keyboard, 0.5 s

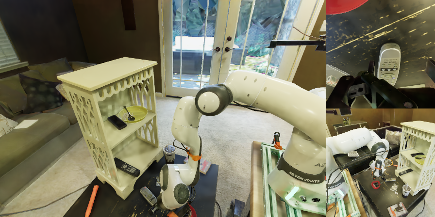R -71 910 480, -35 87 34, -74 -3 -68, 75. Camera 968, -2 52 86, 100 4 0

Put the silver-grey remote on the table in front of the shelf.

> d1 r5
